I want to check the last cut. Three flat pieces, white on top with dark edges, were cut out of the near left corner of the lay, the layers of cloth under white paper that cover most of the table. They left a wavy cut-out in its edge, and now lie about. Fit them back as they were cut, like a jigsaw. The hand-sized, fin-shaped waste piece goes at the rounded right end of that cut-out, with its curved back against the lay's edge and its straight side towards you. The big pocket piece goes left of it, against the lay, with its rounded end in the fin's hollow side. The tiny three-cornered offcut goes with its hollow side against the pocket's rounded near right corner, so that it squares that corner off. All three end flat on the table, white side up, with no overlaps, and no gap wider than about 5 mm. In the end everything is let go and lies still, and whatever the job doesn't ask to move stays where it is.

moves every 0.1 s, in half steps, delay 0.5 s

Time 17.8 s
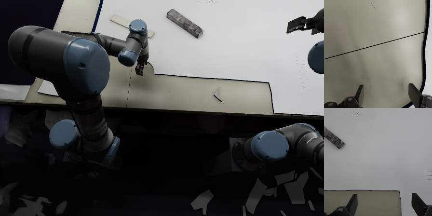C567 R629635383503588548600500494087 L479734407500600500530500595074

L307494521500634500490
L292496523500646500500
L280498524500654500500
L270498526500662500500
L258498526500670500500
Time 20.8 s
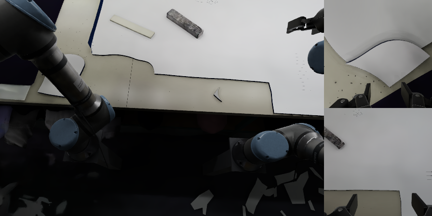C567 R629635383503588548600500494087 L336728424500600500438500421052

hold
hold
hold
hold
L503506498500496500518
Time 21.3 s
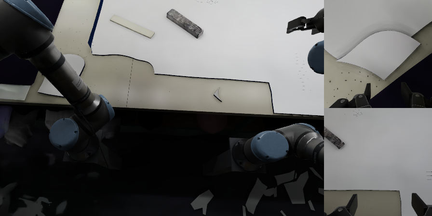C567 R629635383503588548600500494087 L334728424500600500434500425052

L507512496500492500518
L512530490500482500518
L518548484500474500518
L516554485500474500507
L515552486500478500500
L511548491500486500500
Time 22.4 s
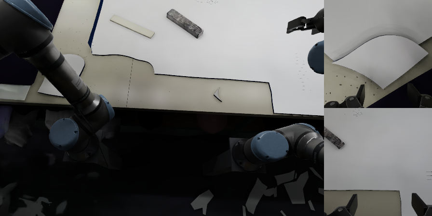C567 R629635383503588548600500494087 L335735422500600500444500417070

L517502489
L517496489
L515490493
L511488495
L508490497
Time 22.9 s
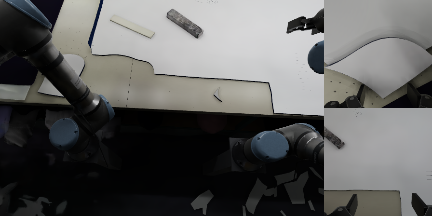C567 R629635383503588548600500494087 L336739421500600500446500416070

L505494497
L503496498
L503498498
hold
hold
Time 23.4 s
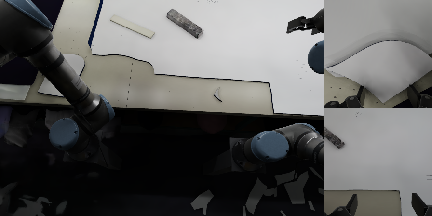C567 R629635383503588548600500494087 L338738420500600500446500416070

hold
hold
hold
hold
L498498501
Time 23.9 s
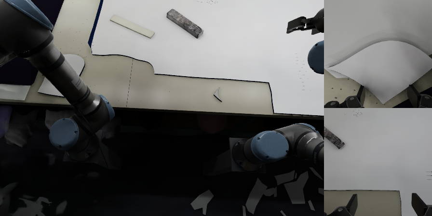C567 R629635383503588548600500494087 L339738420500600500445500416070

L498496501
L502496499
L504496500
L521496492500496500500
L535498485500494500500
L559500474500490500500
L577500468500486500500
L591500464500484500500
L601500462500482500500
L607500463500482500500
L610500463500482500500
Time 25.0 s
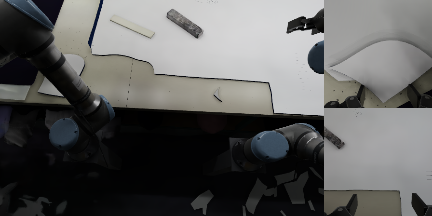C567 R629635383503588548600500494087 L342737419500600500447500415070

L611500465500482500500
L611500465500482500500
L612500467500482500500
L613500468500482500500
L613500468500482500500
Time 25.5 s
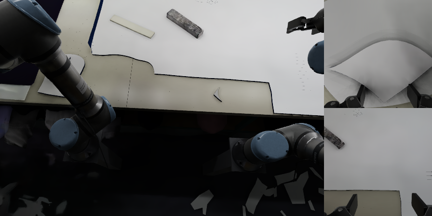C567 R629635383503588548600500494087 L356737413500600500454500411070

L614500470500482500500
L611500470500484500500
L611500470500484500500
L599500473500484500500
L588500477500486500500
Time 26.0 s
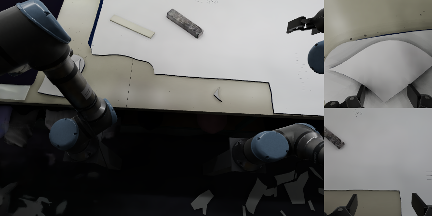C567 R629635383503588548600500494087 L373737409500600500462500407070

L563500484500490500500
L543500489500492500500
L526502493
L514502496
L508502497
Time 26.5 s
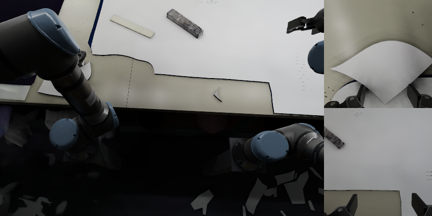C567 R629635383503588548600500494087 L389737404500600500470500405070

hold
hold
hold
hold
hold
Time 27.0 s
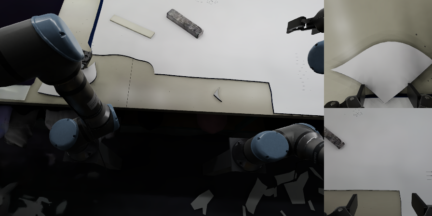C567 R629635383503588548600500494087 L394737403500600500473500404070

hold
L497504499
L497508499
L497514499
L497518499
L503516498
L510512496499498498500
L531508490499490498500
L551506484499482498500
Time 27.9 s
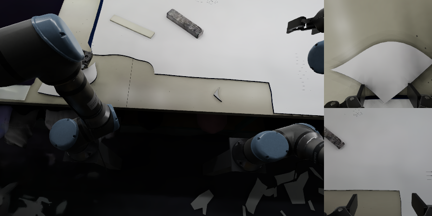C567 R629635383503588548600500494087 L395737403499600501473500404070

L577504475499472498500
L595500470500462500500
L607500467500454500500
L613500466500448500500
L617500468500444500500
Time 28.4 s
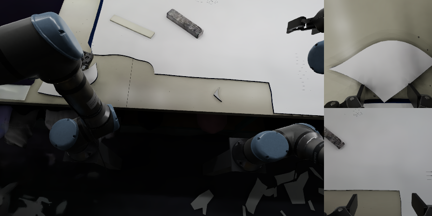C567 R629635383503588548600500494087 L396739402500600500476500403070

L618500470500442500500
L620500473500438500500
L621500475500438500500
L624500478500436500500
L624500483500436500500
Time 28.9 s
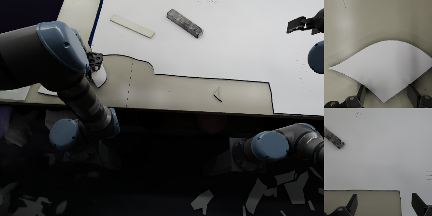C567 R629635383503588548600500494087 L411740398500600500497500400070

L625500487500438500500
L624500494500438500500
L624500501500440500500
L623500507500442500500
L624500516500444500500
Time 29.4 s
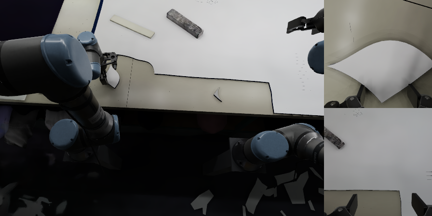C567 R629635383503588548600500494087 L430740394500600500529500404070

L623502521500448500500
L618502532500456500500
L613502540500466500500
L595502541500478500500
L580502539498486501500
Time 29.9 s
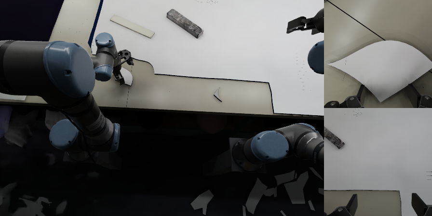C567 R629635383503588548600500494087 L448739394500600500558500418070

L554502529498492501500
L536502520
L519500511
L512500507
L505500504
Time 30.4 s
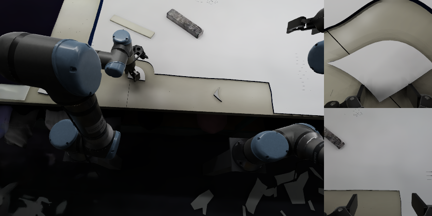C567 R629635383503588548600500494087 L465739399500600500572500431070

hold
hold
hold
hold
hold
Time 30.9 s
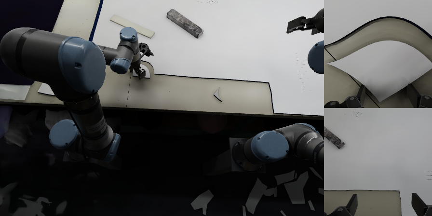C567 R629635383503588548600500494087 L469739401500600500573500432070

hold
L501500502
L502500503
L509500511500498500500
L516500518500496500500
L524500523500494500500
L527502528500492500500
L527502528500492500500
L527502528500492500500
L521500522500494500500
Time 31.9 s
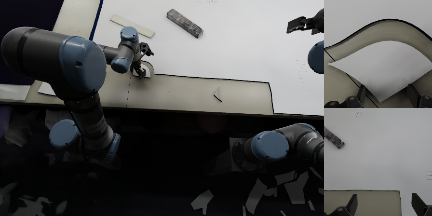C567 R629635383503588548600500494087 L470740402500600500574500432070

L517500515
L510500508
L505500504
hold
hold
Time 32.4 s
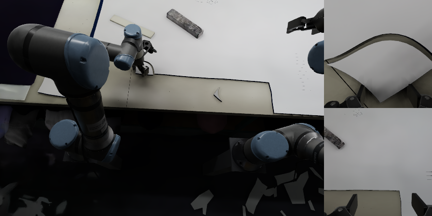C567 R629635383503588548600500494087 L473740406500600500576500435070

hold
R492502503 L498500497
R486506504498498504500 L496500493
R449520513494496509500 L496476493
R416534520488492515500 L495452492
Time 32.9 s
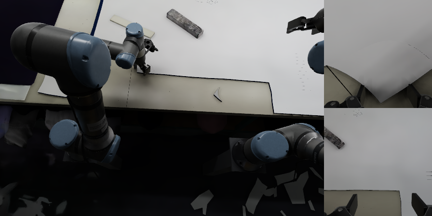C567 R629635383503588548600500494087 L474740408500600500577500436070

R372552530482488523500 L490422495
R339566538478486528500 L483400496502502499500
R317574543475486535500 L448410500502512499518
R303580545471486537500 L414428503502522499518
R297582546473486539500 L368448501502534499518
R294582546471486540500 L332464500500542500518
R294582546471488540500 L306472500500550500508
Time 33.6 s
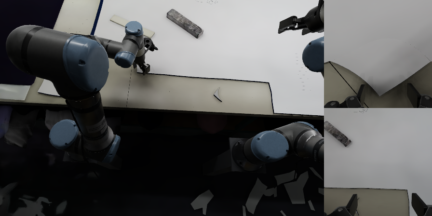C567 R618639385495590544600507497087 L474734406499600499577500436070

R293582547471488540500 L289476499500554500500
R293582547471490540500 L281478499500556500500
R293582547471490540500 L279480499500556500500
R293584547472492542500 L278480497500556500500
R293584547472494542500 L276480498500556500500
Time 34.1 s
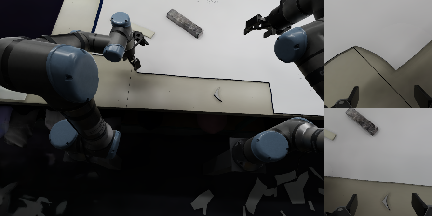C567 R588651393474592530596526502087 L457725407500600500566500425087

R302578543474494541500 L276480498500556500500
R313574541474496538500 L276480498500556500500
R352558532479498530500 L276478498500556500500
R387542524483498522500 L276478498500558500500
R429528515490498514500 L274476499500558500500
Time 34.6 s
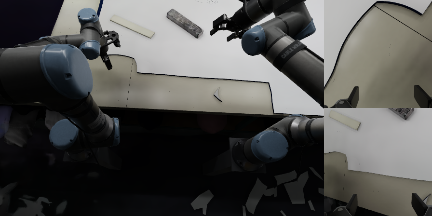C567 R557663400454587515589547501087 L424721408500600500542500409087

R459516510494500509500 L274478499500558500500
R477508505 L277478500500556500500
R488504503 L277480500500556500500
R494500502 L300482499500550500500
L324486499500544500500
